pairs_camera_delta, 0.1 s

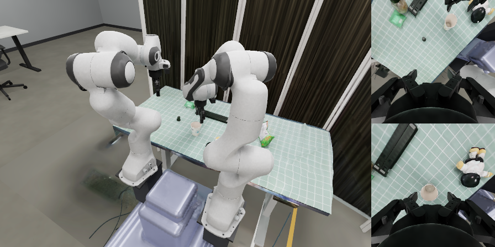R 89 -35 1256, 0 78 63, 22 61 -76, 85. L -173 -197 1212, 1 78 63, 21 61 -76, 85. Camera 910, 0 -78 -63

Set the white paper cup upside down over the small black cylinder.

R: position x=-8 y=+4 z=+17 rotation rx=+0.1 ry=-0.8 rz=-0.8 | L: position x=-6 y=-2 z=+7 rotation rx=-0.1 ry=-2.4 rz=-1.0
